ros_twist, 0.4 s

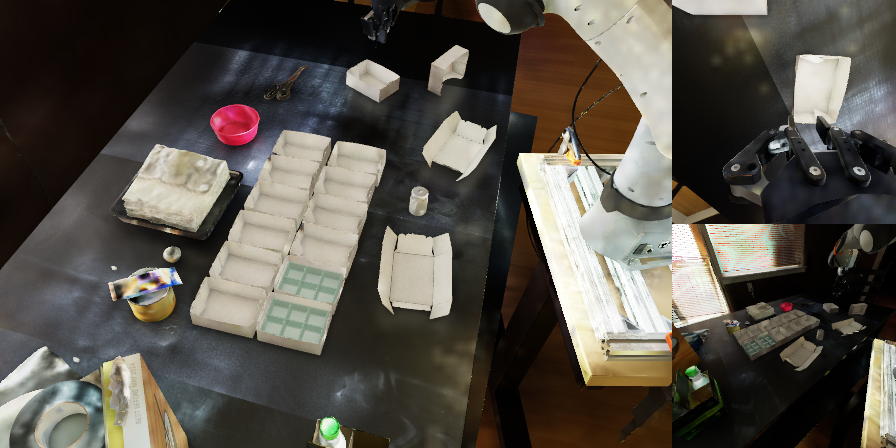R 452 -610 118, 6 0 -100, 68 73 4, 34. Camera 580 717 916, -1 -65 -76, -100 1 0

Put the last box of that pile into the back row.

twist: {linear: {x: 0.004, y: 0.003, z: 0.000}, angular: {x: 0.01, y: -0.01, z: 0.00}}
gripper: {position: 0.034}
